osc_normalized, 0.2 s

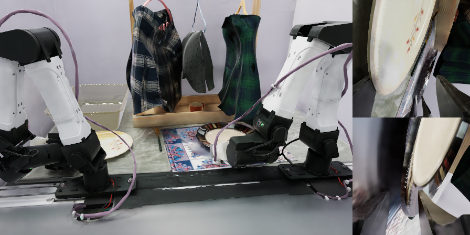R 128 -148 24, 85 12 -51, 50 10 86, 31. L 152 368 39, 83 -42 -37, 36 -11 93, 59. Camera -544 151 439, 91 -9 -39, -10 -99 0

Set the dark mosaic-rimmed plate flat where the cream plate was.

[0.060, 0.007, 0.007, -0.010, -0.002, 0.001, 0.30, 0.044, -0.023, 0.000, 0.007, -0.022, -0.007, -0.34]
